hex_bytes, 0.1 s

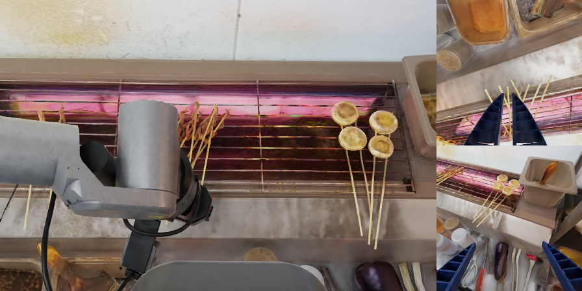R 405 753 229, -33 59 74, 91 1 40, 102. L -36 837 335, 7 98 20, -95 0 31, 12. Camera 1043, 3 88 47, 100 -4 0

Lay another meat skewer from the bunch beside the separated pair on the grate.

800800800800800800000803806829800800800E14
